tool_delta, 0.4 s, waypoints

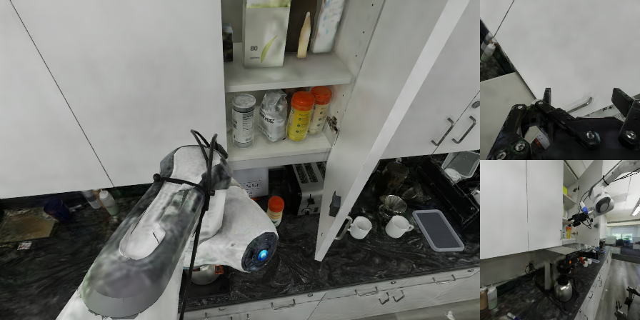R -112 477 458, -42 33 85, 51 -69 52, 87. Camera 1166, 0 72 70, 100 0 0

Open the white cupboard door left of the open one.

R453522525474495567500
